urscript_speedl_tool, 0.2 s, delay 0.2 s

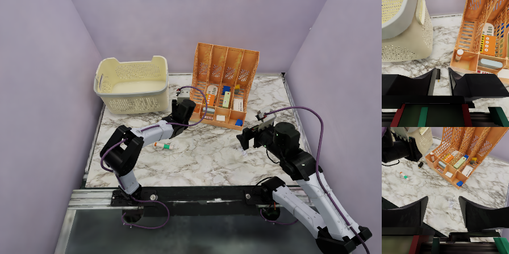R 233 702 389, -43 39 82, 88 0 47, 85. L -55 818 581, -8 42 90, 100 9 4, 34. Camera 944, 0 86 50, 100 0 0

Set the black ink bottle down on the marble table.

speedl(in_tool([0.001, 0.003, 0.001, -0.01, 0.00, 0.01]), a=5) # right
rq_move(0) # right
speedl(in_tool([-0.064, -0.032, -0.011, 0.01, 0.01, 0.00]), a=5) # left
rq_move(99) # left
